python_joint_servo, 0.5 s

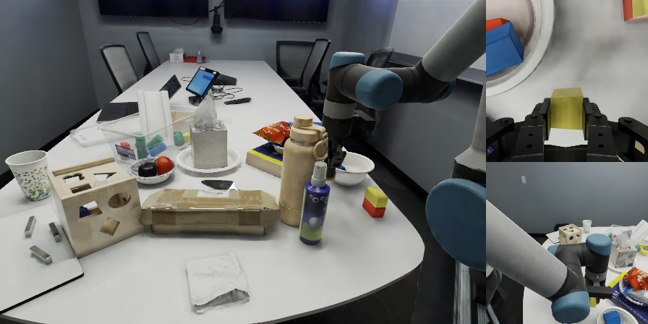R joints -222 -80 132 -143 -90 101, 403 -181 78, 1 -1 -100, -60 80 -1, 25. Camera 192 551 437, 51 -75 -43, -82 -57 2
arm.servo_j([-3.871, -1.390, 2.296, -2.487, -1.573, 1.766])
arm.gripper.move(0.025)

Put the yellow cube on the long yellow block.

arm.servo_j([-4.144, -1.837, 2.559, -2.303, -1.565, 1.372])
arm.gripper.move(0.000)
